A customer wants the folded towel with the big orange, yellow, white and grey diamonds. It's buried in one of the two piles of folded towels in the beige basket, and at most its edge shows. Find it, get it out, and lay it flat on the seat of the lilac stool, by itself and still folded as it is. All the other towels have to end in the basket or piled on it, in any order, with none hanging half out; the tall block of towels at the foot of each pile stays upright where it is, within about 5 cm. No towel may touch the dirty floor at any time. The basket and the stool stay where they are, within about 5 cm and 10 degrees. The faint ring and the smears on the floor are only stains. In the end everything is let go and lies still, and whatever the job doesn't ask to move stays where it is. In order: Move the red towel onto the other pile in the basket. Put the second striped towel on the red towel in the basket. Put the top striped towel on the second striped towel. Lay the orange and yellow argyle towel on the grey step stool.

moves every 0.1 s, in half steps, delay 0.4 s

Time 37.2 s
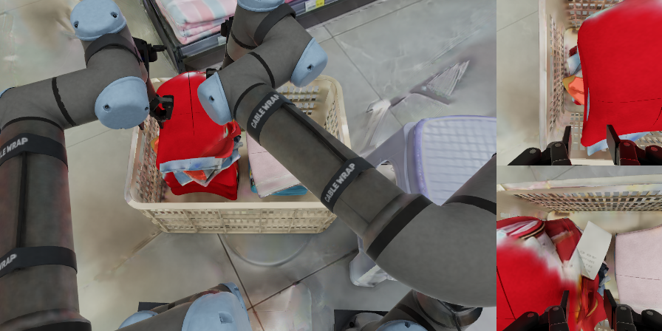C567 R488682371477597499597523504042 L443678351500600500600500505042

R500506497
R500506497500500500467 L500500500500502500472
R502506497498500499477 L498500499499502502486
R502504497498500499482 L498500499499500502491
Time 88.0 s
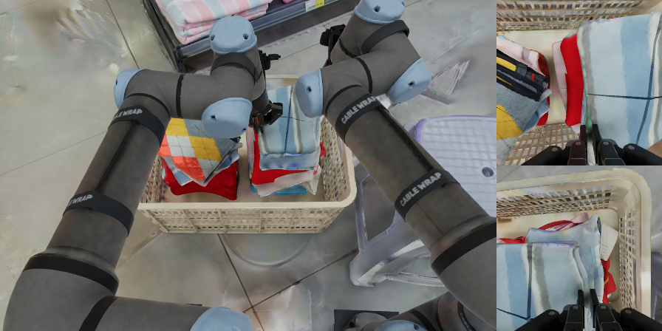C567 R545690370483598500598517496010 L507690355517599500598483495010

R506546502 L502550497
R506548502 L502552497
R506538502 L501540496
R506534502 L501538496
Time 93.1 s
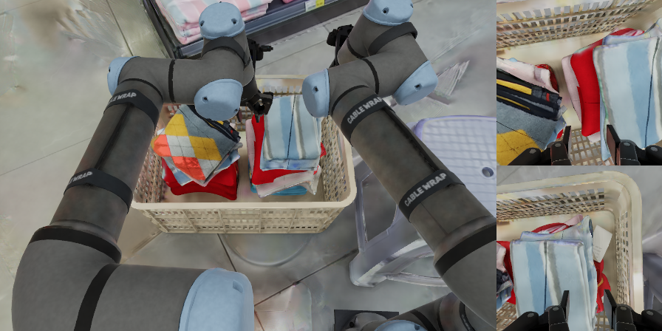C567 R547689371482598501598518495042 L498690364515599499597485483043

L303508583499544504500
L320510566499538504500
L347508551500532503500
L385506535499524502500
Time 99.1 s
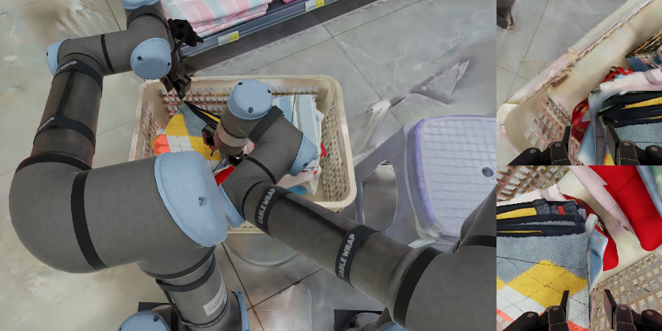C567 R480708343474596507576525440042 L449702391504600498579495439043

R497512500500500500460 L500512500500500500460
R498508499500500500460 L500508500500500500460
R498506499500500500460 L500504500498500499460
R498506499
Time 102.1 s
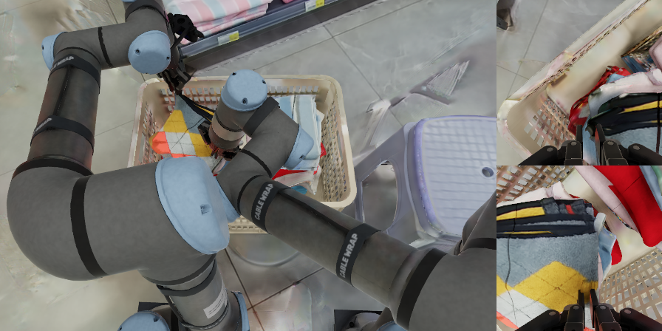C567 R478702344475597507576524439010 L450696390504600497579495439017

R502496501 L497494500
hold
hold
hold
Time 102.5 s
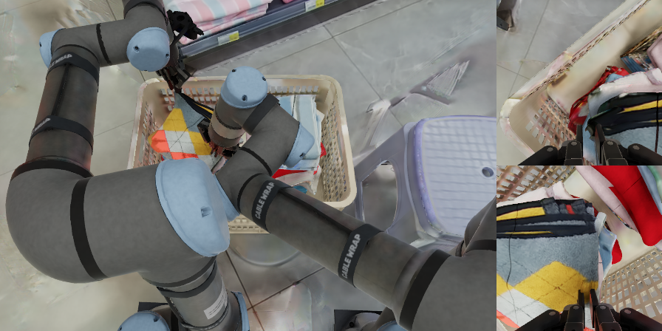C567 R478700344475597507576524439010 L450695390504600497579495439017

hold
hold
hold
hold
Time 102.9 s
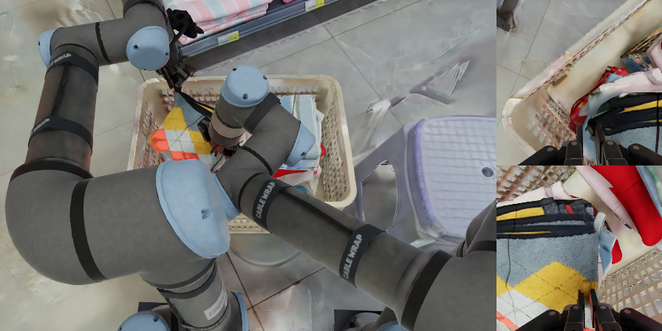C567 R478700344475596507576524439010 L450694390504600498579495439017

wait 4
R503490500 L503488500500498500490
R506478499500496500491 L502476497
R507466500 L502464497501496498490
R509454502503494500491 L502454497501494498490
R510450503503494500491 L504450495501494498490
R510448503503494500491 L504448495501494498490
R510446503503494500491 L504446495501494498490
R510446503503494500491 L504446495501494498490
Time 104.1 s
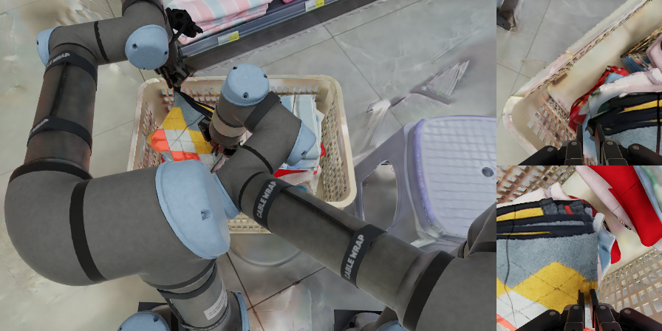C567 R479698344475597507576524440010 L450692389504600497580495440017

R512446501503494500491 L504446495501494498490
R512446501503494500491 L504446495501494498490
R512446501503494500491 L504446495501494498490
R512446501503494500491 L504446495503492500490
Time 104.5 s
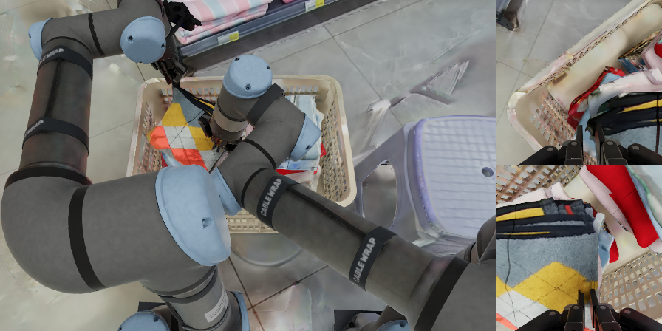C567 R480692345475597507578524442010 L450686389505600498581495442017

R516448502501494498491 L508446493503492500490
R519450502501494498491 L510448493503492500490
R523450500501494498491 L515448491503494500490
R523452500503494500491 L515450491501494498490
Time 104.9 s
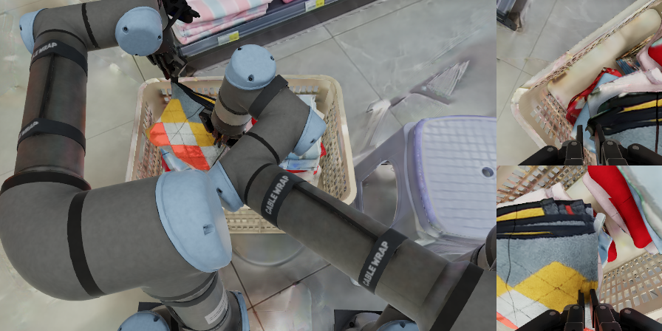C567 R482686345475597507579524444010 L451680388505600498583494444017

R527454498503492500491 L519454489501494498490
R530456498503492500491 L523456487501492498490
R534458496503492500491 L525460487501492498490
R535460497503492500491 L527462485503492500490
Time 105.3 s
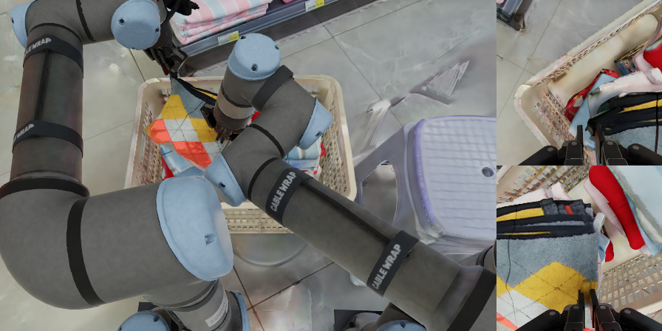C567 R484682345476597507581524446010 L451675387506600499584495446017

R536464495503492500491 L529466485503492500490
R539468495503492500491 L531468483503492500490
R542470494503492500491 L532470484503492500490
R543472493503492500491 L533472483501490498490
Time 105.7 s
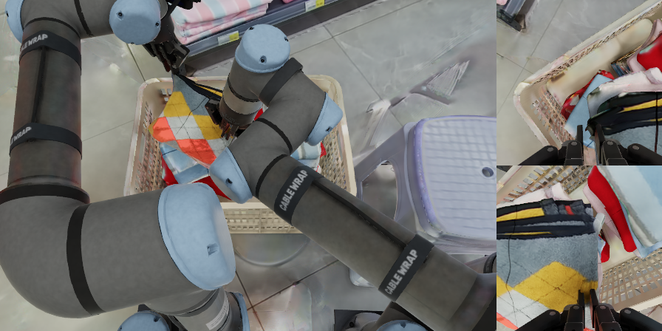C567 R487677344476597507583524449010 L454670386506600499586494449017

R545476491503492500491 L535474481501490498490
R546478493503492500491 L535476481501492498490
R546478493503492500491 L537476481501492498490
R546478493503492500491 L537476481501492498490
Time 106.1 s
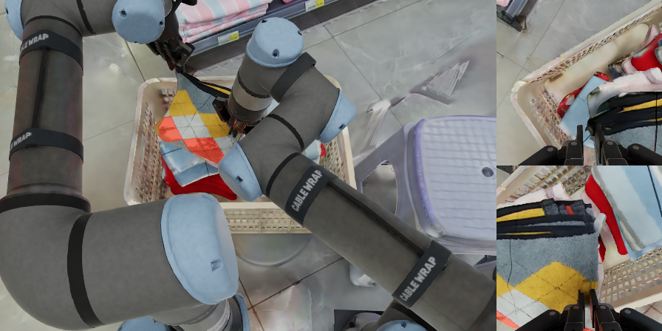C567 R492673344476597507584524452010 L457667384506600501587495451017

R546478493503492500491 L537478481501492498490
R546478493503492500491 L537478481501492498490
R546478493503492500491 L536478480501492498490
R545478491503492500491 L536478480503492500490
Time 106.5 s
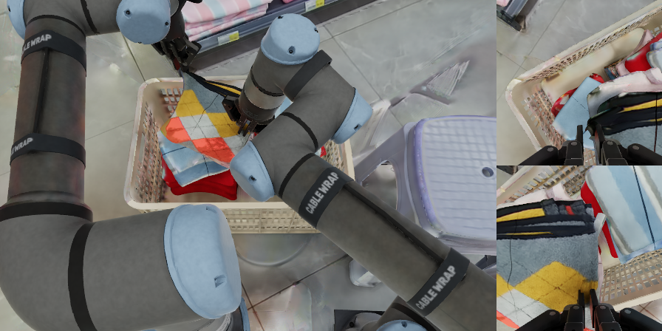C567 R498671343476597508586524456010 L461664382507600501589495455017

R546478490503492500491 L536478480503492500490
R547478491503492500491 L536478480503492500490
R547478491503492500491 L537478481501492498490
R546478493503492500491 L537478481501492498490
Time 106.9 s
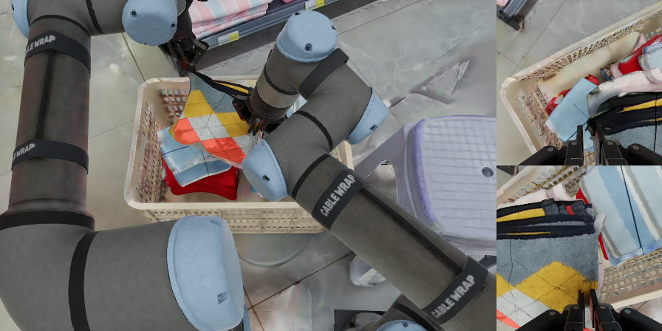C567 R503668342477597508588525459010 L466661380507600502591495458016

R546478493503492500491 L537478481501492498490
R546478493503490500491 L537478481501492498490
R546478493503490500491 L537476481501492498490
R546478493503492500491 L537478481500492500490
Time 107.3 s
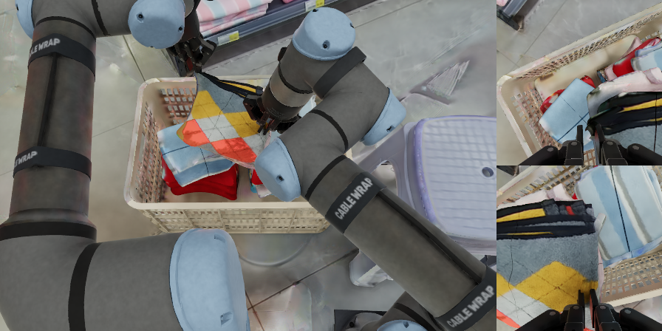C567 R509666341477597508589525462010 L470659378507600503592495461016

R546480490503492500491 L537478481500492500490
R546480490504492498491 L537476481503492500490
R547480491504492498491 L537476481503492500490
R547480491504492498491 L536476480503492500490
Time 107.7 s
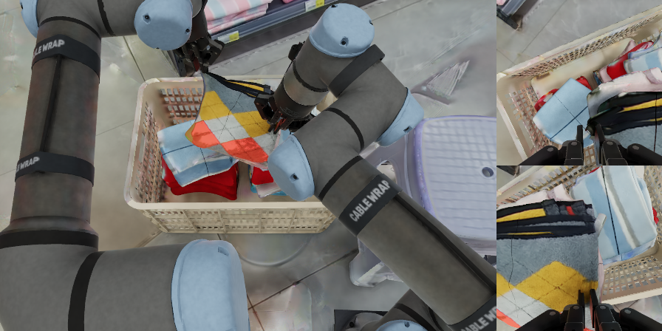C567 R514664341477597508591525466010 L474657376507600504593495464016

R547480491501492498491 L536478480503492500490
R547480491501492498491 L536480480501492498490
R547480491503492500491 L537480481501492498490
R545478491503492500491 L537480481501492498490
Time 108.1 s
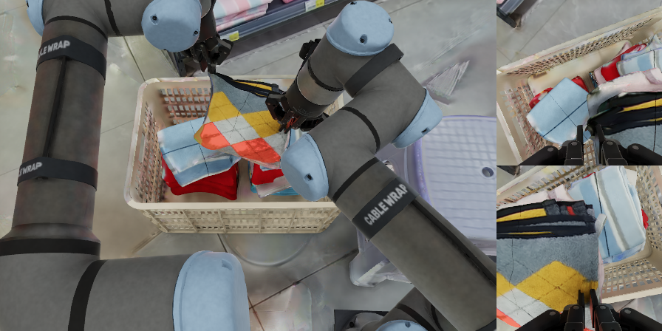C567 R519662340477597509592525469010 L478654373507600505594495467016

R545478491503492500491 L539480479501492498490
R546478493503492500491 L540480480503492500490
R547480491503494500491 L540478480503492500490
R547478491503494500491 L540478480502494501490
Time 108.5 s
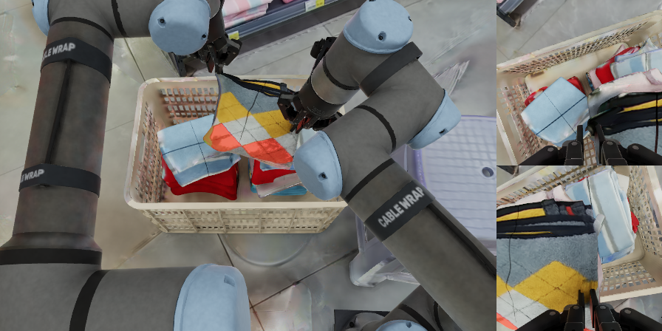C567 R525660339477597509593524472010 L483652371507600506595495470016

R546480490503494500491 L540480480502494501490
R546480490503494500491 L540480480
R547480491503494500491 L541480479500494500490
R547480491503494500491 L541480479501494498490
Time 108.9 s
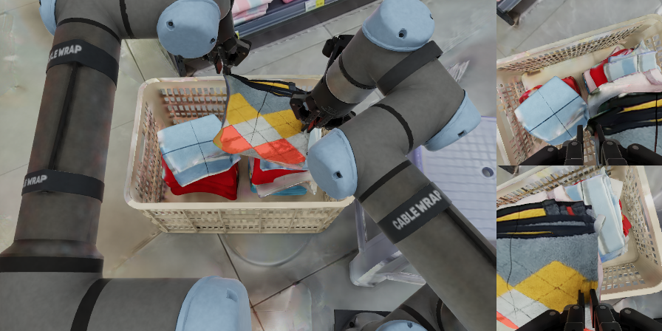C567 R531658338477597509594524475010 L487650369508600506596494473016

R547480491502494501491 L541480479501494498490
R546480493502494501491 L541480479501494498490
R547480491502494501491 L541480479501494498490
R546480493503494500491 L541480479503494500490
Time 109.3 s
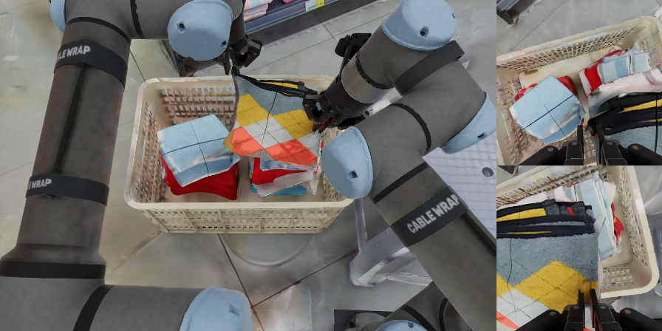C567 R536656336478597509594524478010 L492648367507600507597495475016

R546480490504494501491 L543480480503494500490
R546480490504494501491 L543480480502494501490
R546480490504494501491 L543482480502494501490
R546482490503494500491 L541482479500494500490
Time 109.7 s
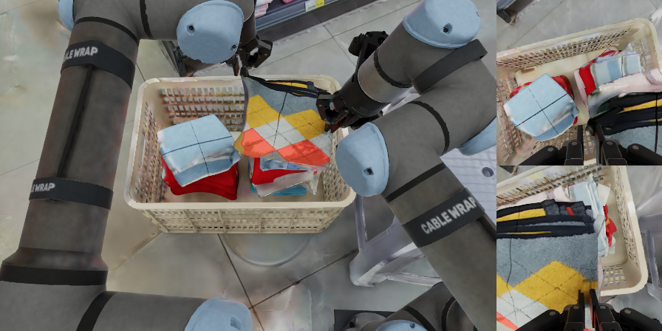C567 R542654336477597509595524480010 L497647365507599508597494478016

R547482491503494500491 L541482479500494500490
R547482491503494500491 L541482479501494498490
R547482491503494500491 L541482479501494498490
R547482491503494500491 L541482479501494498490
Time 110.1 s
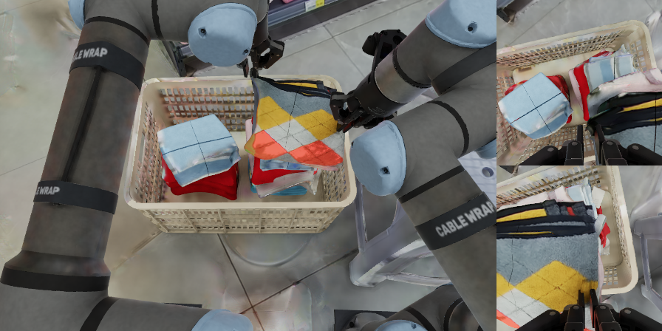C567 R547653335477597510595524482010 L501645363507599508598495480016

R547482491503494500491 L541482479503494500490
R546480490503494500491 L541482479502494501490
R546480490502494501491 L541482479502494501490
R546480490502494501491 L541482479
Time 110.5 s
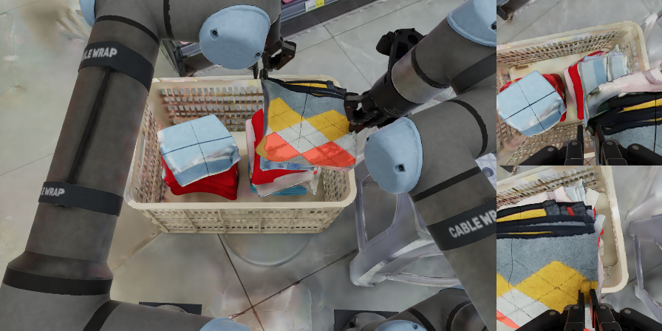C567 R552651334477597510596524485010 L506643360507599509598495482016

R547482491502494501491 L543482480500494500490
R547482491503494500491 L543484480
R547482491504494501491 L543484480501494498490
R547482491504494501491 L543484480501494498490
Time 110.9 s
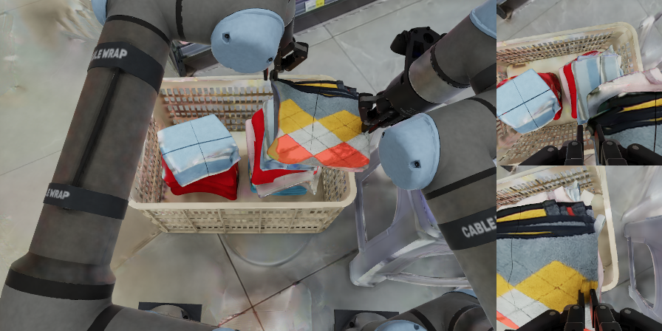C567 R558649332477597510596524487010 L511641358507599510599495485016

R547484491504494501491 L543486480501494498490
R547484491503494500491 L543486480501494498490
R546484490503494500491 L543488480502494501490
R546486490503494500491 L543488480502494501490
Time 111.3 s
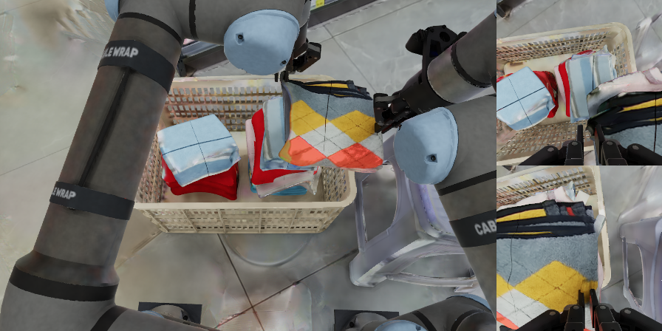C567 R564648331477597510597524490010 L517639356507599510599495487016

R547486488 L543490480502494501490
R549488489 L545490481
R549488489503496500491 L545490481500494500490
R549488489 L543490483
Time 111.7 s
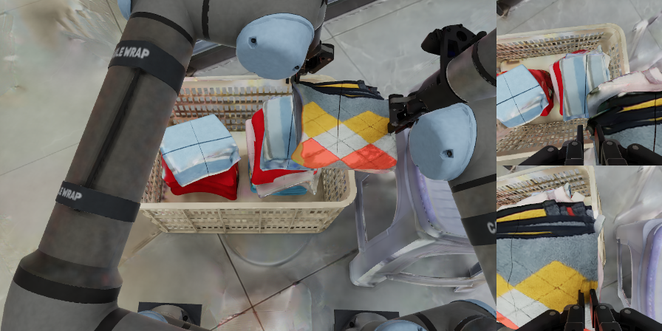C567 R569647330477597511597524493010 L521638354507599511599494489016

R549488489503496500491 L545492481
R549488489503496500491 L545492481500496500490
R549490489503494500491 L545494481
R549490489 L545494481501496498490
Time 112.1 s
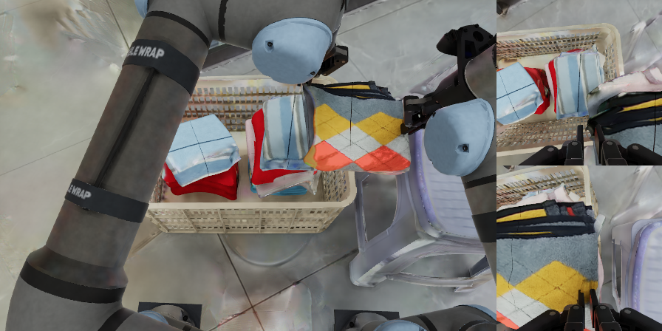C567 R576645329477597511597524495010 L527637351506599511600495492016

R547492491 L545494481
R547494491502496501491 L545496481501496498490
R547496491 L546496483502496501490
R547496491502496501491 L546496483502496501490
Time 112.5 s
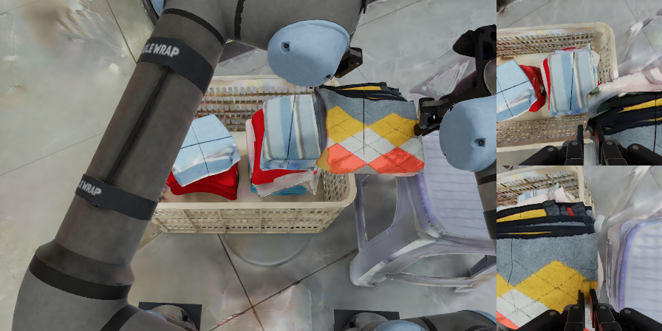C567 R581645328477597511597524497010 L533636349506599512600495493016

R547496491 L546496483
R549496489503496500491 L546496483500496500490
R549496489 L546498483
R549496489503496500491 L545498481500494500490
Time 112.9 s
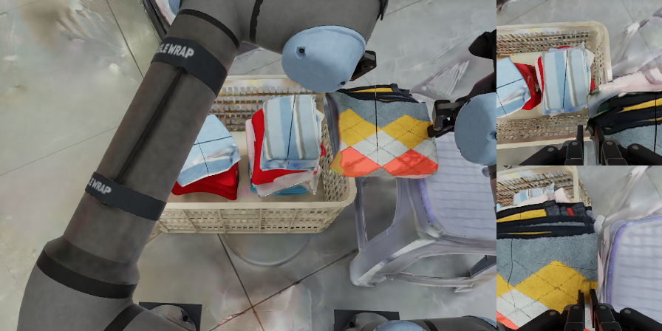C567 R587644327476596511597524498010 L538636347506599512600494495016

R549496489 L545498481
R547496491502496501491 L545498481
R549498492 L546498483500496500490
R549498492502496501491 L546498483
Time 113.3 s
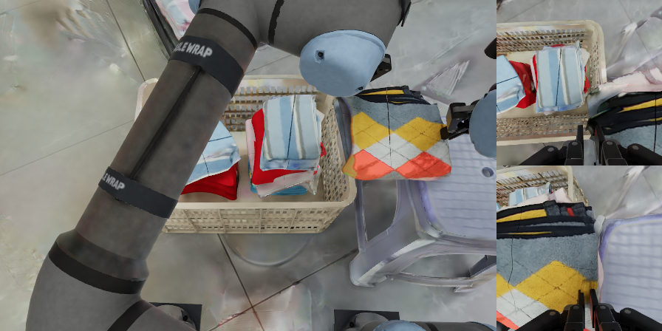C567 R593644325476596512597524500010 L544636345506599513600494496016

R550498491 L546498483500496500490
R549496489503496500491 L547498481
R549496489 L547498481503496500490
R547496491503496500491 L545498481
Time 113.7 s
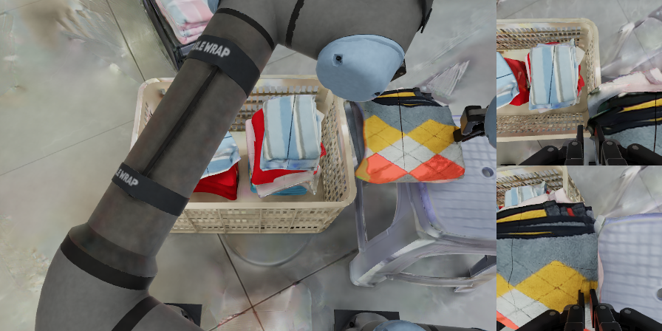C567 R599644324476596512597524501010 L549636343506599513600494498016

R547496491 L546498483503496500490
R547496491503496500491 L546498483
R549496489 L546498483500496500490
R549498489503496500491 L546498483
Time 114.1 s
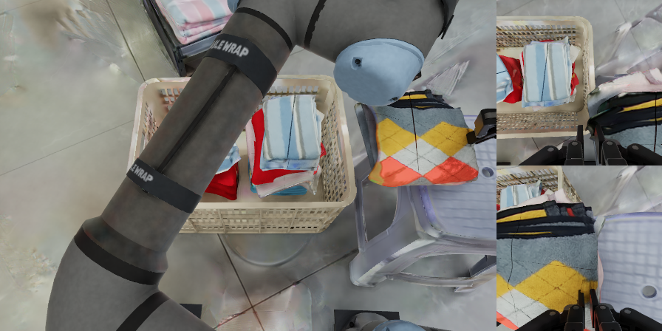C567 R605644323476596512597524503010 L555636341506599513600494499016

R547498488 L546498483
R547498488 L548500484
R547496488 L548500484
R547496488 L548498484
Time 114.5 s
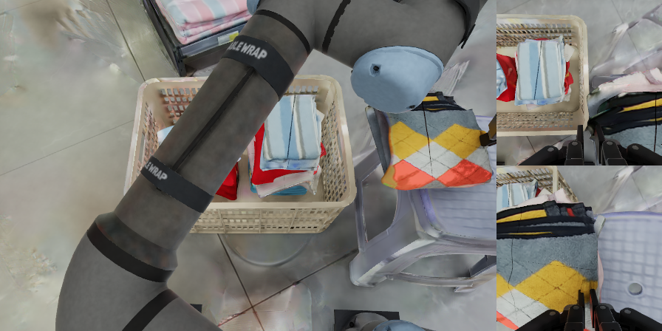C567 R610644322476596512597524504010 L560636339506599514600494501016

R547496488 L548498484
R547496488 L548498484
R549496489 L548498484
R547498488 L548500484
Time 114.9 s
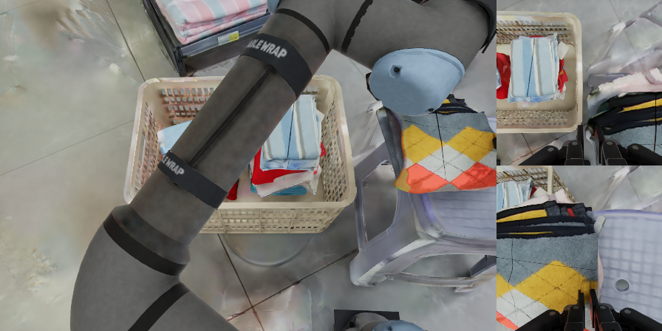C567 R616644320475596512597524505010 L566636338505599514600494501016

R547498488 L548500484
R547498488 L548500484
R548496487 L548498484
R547496488 L548498484
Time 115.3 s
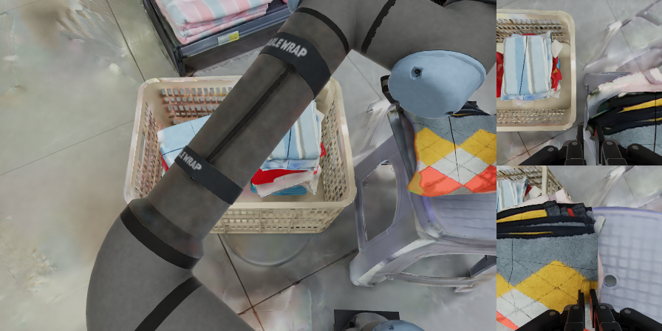C567 R622644319475596512597524505010 L572636336505599514600494502016

R547496488 L548498484
R547496488 L548498484
R547496488 L548500484
R547496488 L548500484
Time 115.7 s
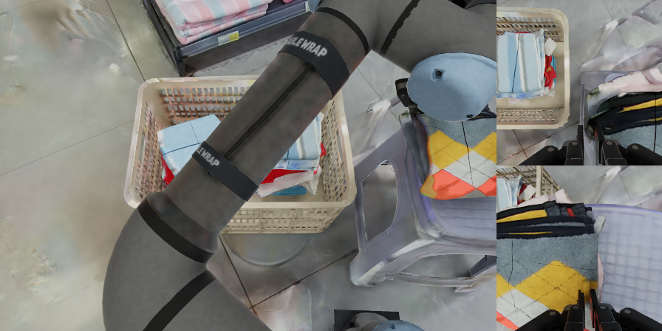C567 R628644317475596512597524505010 L577636334505599514600494502016

R548496487 L548500484
R548498487 L548500484
R548498487 L548498484
R547498488 L548498484
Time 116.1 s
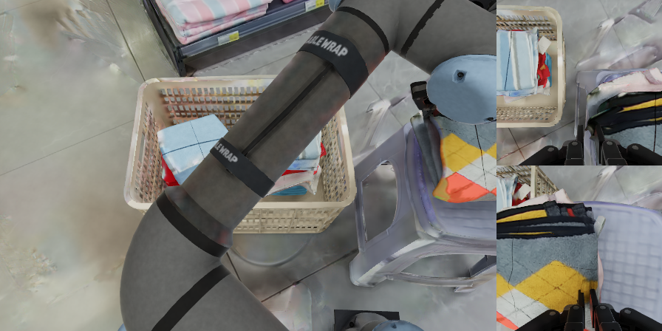C567 R633644315475596512597524505010 L583636333505599514600494502016

R547500488 L548500484
R547500488 L548504484
R547502488 L545506484
R546504490 L545506484
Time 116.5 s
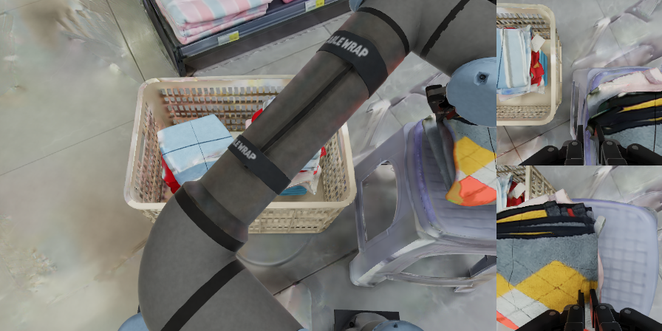C567 R639644314475596512597524505010 L589636331505599514600494501016

R536502492 L535504487
R529508492 L529510489
R522514494 L522516491
R519518495 L519520492
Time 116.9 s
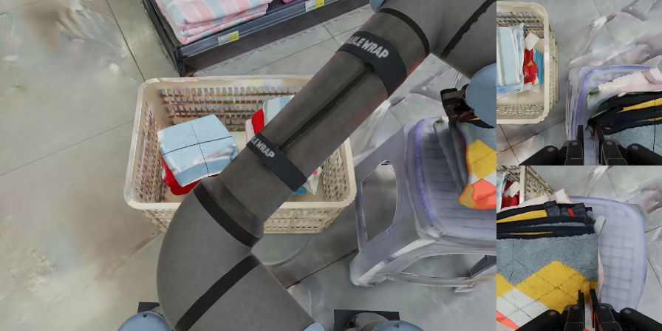C567 R645645312475596513597524505010 L594636330505599514600494502016

R518522496 L516522492
R515522497 L515524494
R514522498 L512524494
R511518499 L511520496
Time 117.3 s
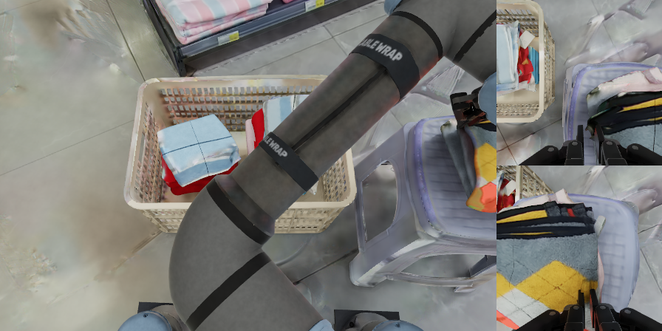C567 R648646311475596513597524505010 L598637329505599514600494502016

R508516499 L508520496
R506516499 L505518496
R503514500 L502516497
R503514500 L502516497
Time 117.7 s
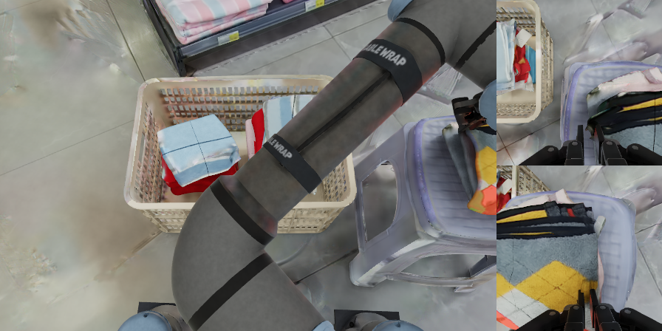C567 R649648311475596513597524505010 L599640328505599514600494501016

R503512500 L501514496
R503512500 L500510497
R502510501 L498508496
R502510501 L498506496
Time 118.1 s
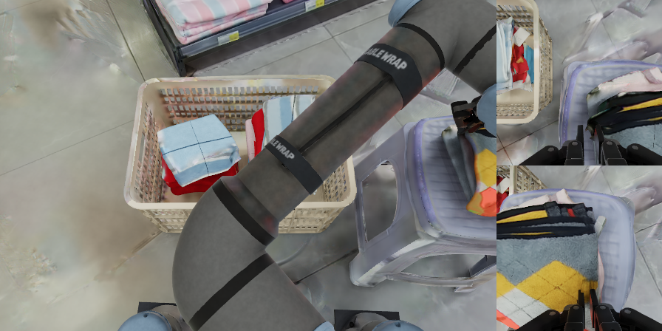C567 R650651311475596513597524505010 L600643328505599514600494501016

R502508501 L500506497
R502506501 L500504497
R500506500 L500504497
R500506500 L500504497
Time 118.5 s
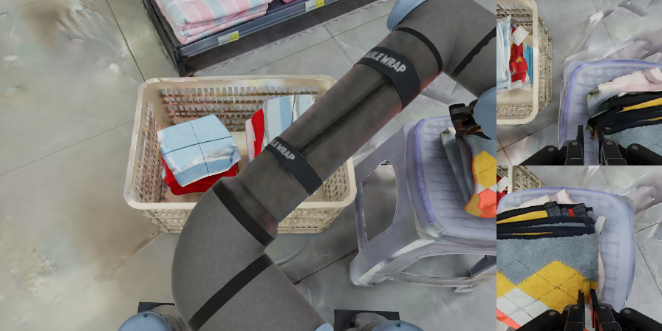C567 R650652311475596513597524505010 L600644328505599514600495501016

R500506500 L500504497
R500506500 L500504497
R500504500 L500504497
R500504500 L500504497
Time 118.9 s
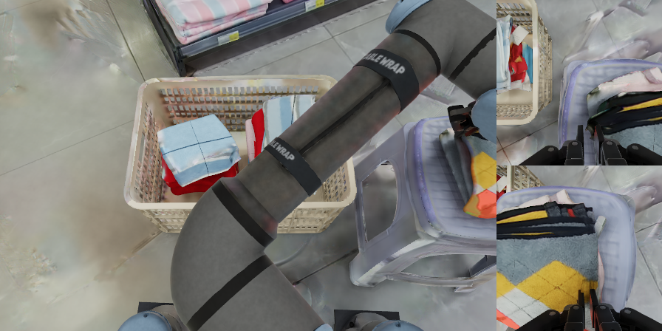C567 R650653311475596513597524505010 L600645328505599514600495501016

R500504500 L498504496
R500504500 L498504496
L498502496
hold
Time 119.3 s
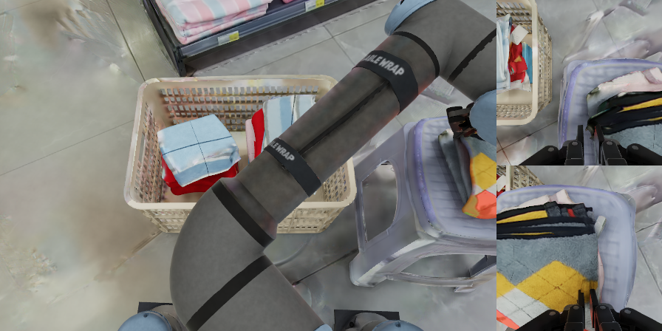C567 R650654311475596512597524505010 L600646328505599514600495501016

hold
hold
hold
hold
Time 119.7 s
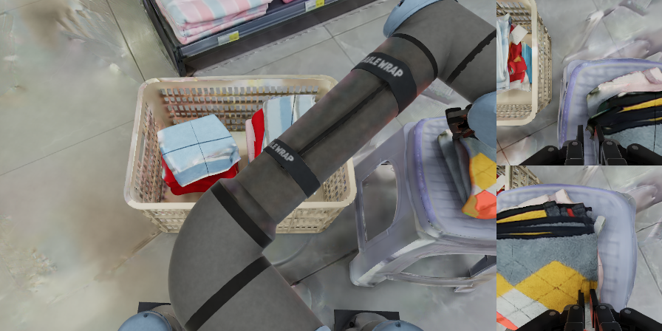C567 R650655311475596512597524505010 L600647328505599514600494501016

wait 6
R502500501500500500514 L502500501500498500514
R502500501500500500513 L502500501500498500507
R502500501500500500513 L502500501500498500507
R502500501500500500513 L502500501500500500507
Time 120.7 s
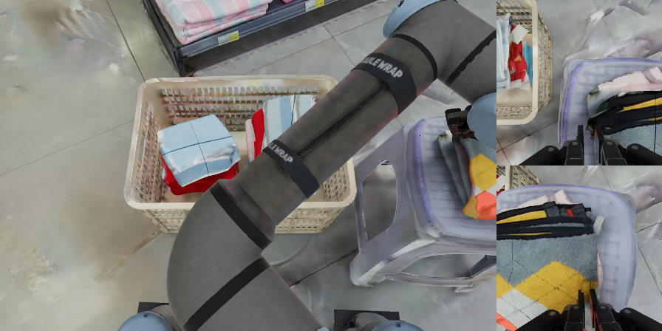C567 R650655311475596513597524506010 L600647328505599514600495502016

R500502500499500502510
hold
hold
hold
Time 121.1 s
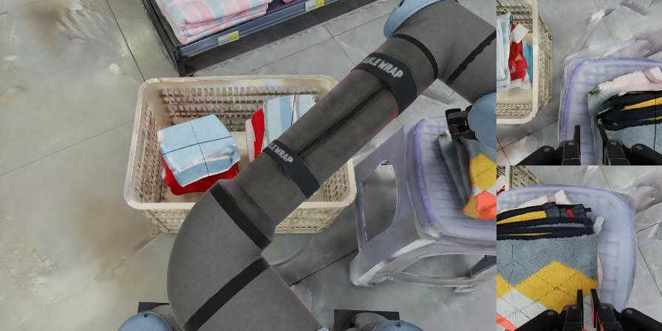C567 R650655311476596513597524506023 L600646327505599514600494502023

hold
hold
hold
hold
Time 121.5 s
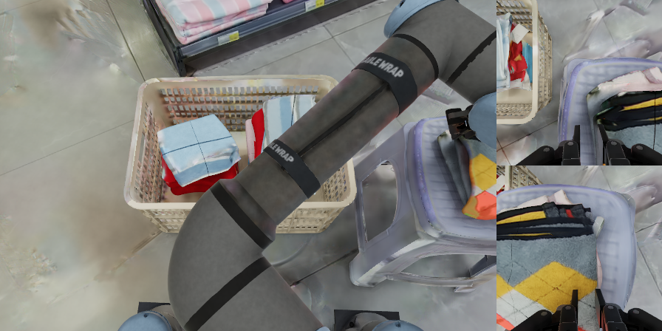C567 R651655311475596512597524506022 L600647328505599514600495502022

R500486500 L500488500
R500474500 L500476500
R500464500 L500466500
R500468500 L500470500
R500464500501500498520 L498466499500500500520
R500462500500500500520 L498462499500500500520
R500456500500500500520 L498458499500500500520
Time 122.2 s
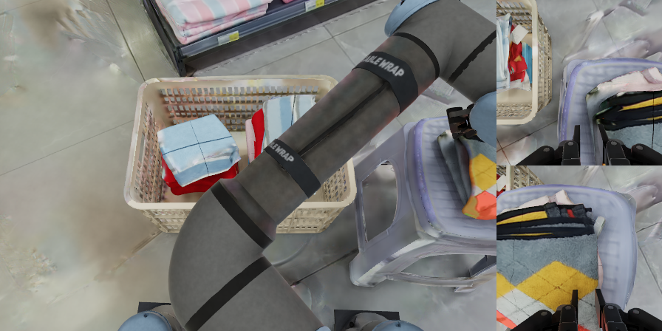C567 R650654311475596512597525505022 L600645328505599514600494502022

R500464500500500500520 L498464499500500500520
R502462501500500500511 L500462500500500500507
R502460501 L500462500
R502458501 L500458500
